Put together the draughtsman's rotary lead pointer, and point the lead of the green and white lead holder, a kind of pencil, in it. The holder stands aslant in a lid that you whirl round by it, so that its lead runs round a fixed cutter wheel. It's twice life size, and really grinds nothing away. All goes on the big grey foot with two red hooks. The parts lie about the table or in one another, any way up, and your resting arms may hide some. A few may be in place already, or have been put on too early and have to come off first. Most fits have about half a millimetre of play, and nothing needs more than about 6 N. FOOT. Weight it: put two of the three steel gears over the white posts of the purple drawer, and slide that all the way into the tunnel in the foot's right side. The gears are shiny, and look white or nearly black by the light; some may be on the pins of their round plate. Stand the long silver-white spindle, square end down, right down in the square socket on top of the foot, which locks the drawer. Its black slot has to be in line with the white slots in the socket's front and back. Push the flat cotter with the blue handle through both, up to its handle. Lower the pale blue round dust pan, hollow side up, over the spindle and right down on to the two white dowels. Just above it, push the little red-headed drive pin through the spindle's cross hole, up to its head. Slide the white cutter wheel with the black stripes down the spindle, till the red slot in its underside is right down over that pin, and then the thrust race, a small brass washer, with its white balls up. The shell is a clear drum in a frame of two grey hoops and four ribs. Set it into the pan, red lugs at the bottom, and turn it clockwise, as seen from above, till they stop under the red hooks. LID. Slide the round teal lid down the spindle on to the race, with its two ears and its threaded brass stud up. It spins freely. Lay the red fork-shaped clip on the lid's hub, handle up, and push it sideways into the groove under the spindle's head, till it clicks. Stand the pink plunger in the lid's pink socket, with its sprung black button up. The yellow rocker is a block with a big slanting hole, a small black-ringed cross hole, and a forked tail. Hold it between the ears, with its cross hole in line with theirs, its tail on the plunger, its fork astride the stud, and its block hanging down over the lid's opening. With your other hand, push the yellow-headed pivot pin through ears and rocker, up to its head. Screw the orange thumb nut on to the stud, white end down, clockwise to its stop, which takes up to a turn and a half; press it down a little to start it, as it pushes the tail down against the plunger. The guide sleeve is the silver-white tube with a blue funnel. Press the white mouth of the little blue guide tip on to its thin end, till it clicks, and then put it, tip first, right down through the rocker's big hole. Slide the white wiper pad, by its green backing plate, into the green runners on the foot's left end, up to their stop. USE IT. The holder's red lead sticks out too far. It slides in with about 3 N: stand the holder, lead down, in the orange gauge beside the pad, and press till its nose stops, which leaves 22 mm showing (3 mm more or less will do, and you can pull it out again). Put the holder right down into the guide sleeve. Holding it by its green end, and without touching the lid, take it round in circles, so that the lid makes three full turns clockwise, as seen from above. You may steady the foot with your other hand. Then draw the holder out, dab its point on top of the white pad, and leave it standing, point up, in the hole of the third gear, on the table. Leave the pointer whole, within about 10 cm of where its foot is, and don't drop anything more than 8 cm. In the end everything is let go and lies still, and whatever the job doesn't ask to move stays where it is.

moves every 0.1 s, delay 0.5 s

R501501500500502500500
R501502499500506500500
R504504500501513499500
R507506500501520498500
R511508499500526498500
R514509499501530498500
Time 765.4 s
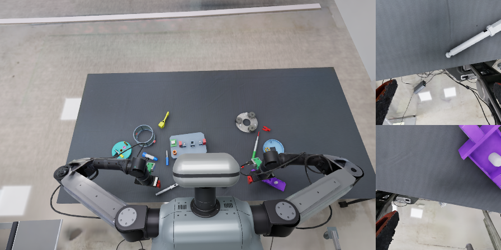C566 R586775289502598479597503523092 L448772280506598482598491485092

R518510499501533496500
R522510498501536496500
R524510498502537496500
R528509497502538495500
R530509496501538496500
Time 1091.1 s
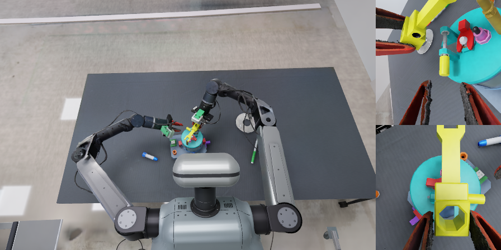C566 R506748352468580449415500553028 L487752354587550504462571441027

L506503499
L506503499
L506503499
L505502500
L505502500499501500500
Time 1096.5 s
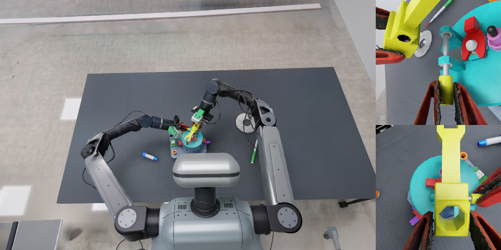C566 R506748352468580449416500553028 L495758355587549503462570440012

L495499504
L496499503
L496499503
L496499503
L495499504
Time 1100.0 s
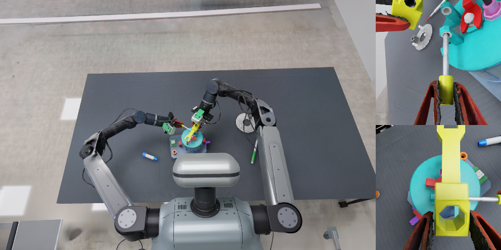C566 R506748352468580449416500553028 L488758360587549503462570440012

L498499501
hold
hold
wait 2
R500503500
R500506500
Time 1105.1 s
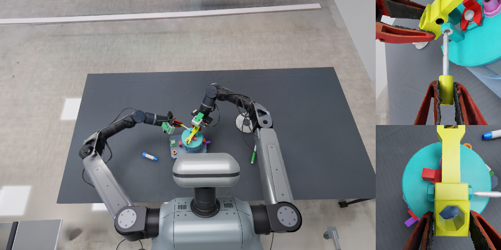C566 R506757353468580449415500553028 L487757360587549503462570440012

R499502499
R499502499
R499503499
R499504499
R499504499
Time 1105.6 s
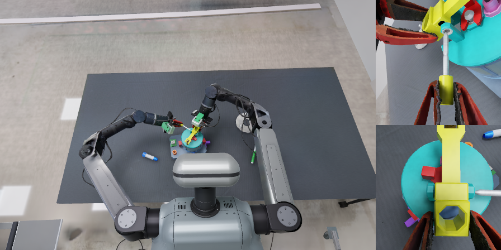C566 R506758352468580449415500553028 L487757360587549503462570440012

R499503499
R499502499
hold
hold
hold
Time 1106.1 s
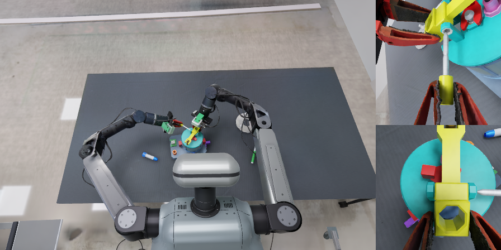C566 R506759352468580449415500553028 L487757360587549503462570440012

hold
L501500499
L502501498501499501490
L502501498
L503500497
L503500497
L503501497500499500490
L503501497
L503501497
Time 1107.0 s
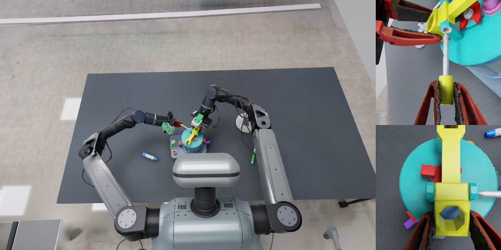C566 R506760352469580448415501553028 L487758360586550504462570440012

L503501497
L504500497
L504500497
L504501497
L504501497
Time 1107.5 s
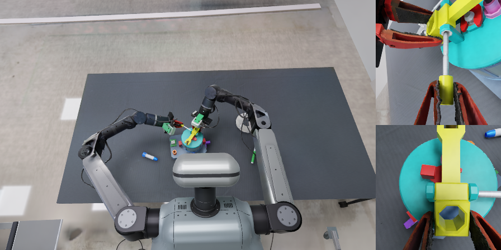C566 R506760352469580448415501553028 L488757360586551505462571440012

L505501497
L504501497
L505500497
L505500497
L505501497
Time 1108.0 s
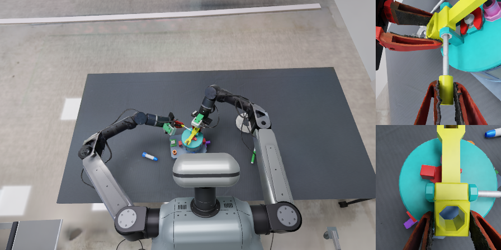C566 R506760352469580448415501553028 L488757359586551505462571440012

L505501497
L505501497
L505500497
L505500496
L505501497
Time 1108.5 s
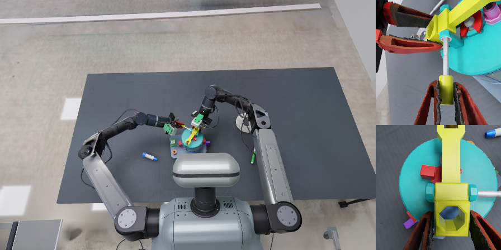C566 R506760352469580448415501553028 L489757359586551505462571440012

L505501497
L505501496
L506501496
L507501495
L508501495
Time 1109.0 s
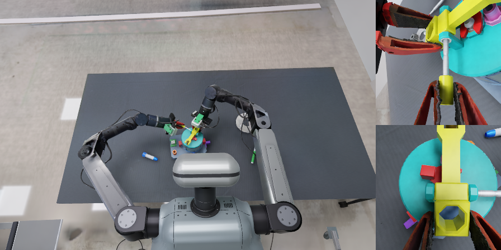C566 R506760352469580448415501553028 L489757358586551506462571440012

L508501494
L508501494
L508501494
L509501494
L510501493
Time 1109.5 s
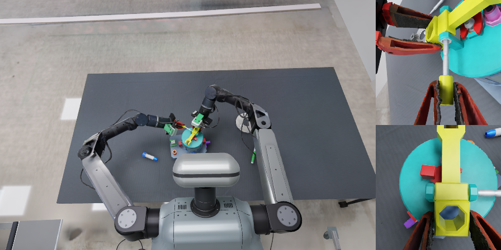C566 R506760352469580448415501553028 L490757358586551506462571440012

L510501493
L511501493
L511501493
L511501492
L512501492
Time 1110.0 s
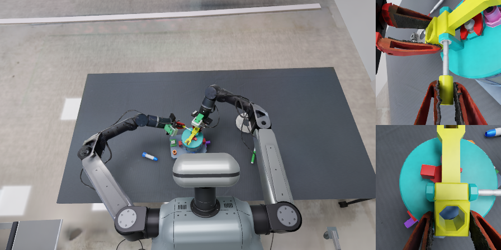C566 R506760352469580448415501553028 L490757358585551507462571440012

L513501491
L512501492
L509501494
L508501494
L509501494
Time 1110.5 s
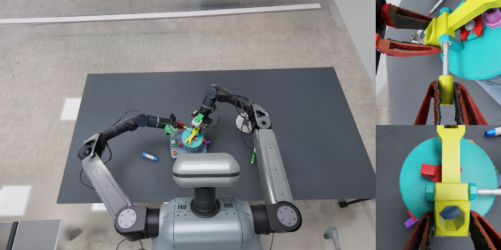C566 R506760352469580449415501553028 L490757358585552507462571440012

L509501494
L510501493
L510501492
L510501493
L511501492
